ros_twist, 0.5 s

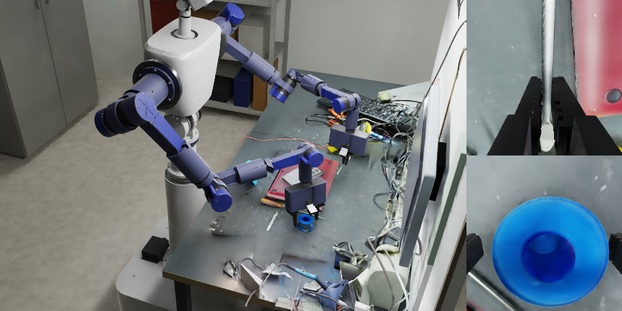R 475 -52 34, 12 -12 -99, -71 -71 0, 81. L 548 314 73, 0 0 -100, -98 19 0, 6. Base. Head 0 58. Camera 717 -1449 1272, -29 77 -56, 94 35 0

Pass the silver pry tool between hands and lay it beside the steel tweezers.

right_twist: {linear: {x: -0.007, y: 0.004, z: 0.053}, angular: {x: 0.01, y: -0.01, z: -0.02}}
right_gripper: {position: 0.041}
left_twist: {linear: {x: -0.022, y: -0.045, z: 0.020}, angular: {x: -0.07, y: -0.01, z: 0.07}}
left_gripper: {position: 0.000}
cmd_vel: {linear: {x: 0.000, y: 0.000}, angular: {z: 0.000}}
head: {pan: 0.00, tilt: 0.00}
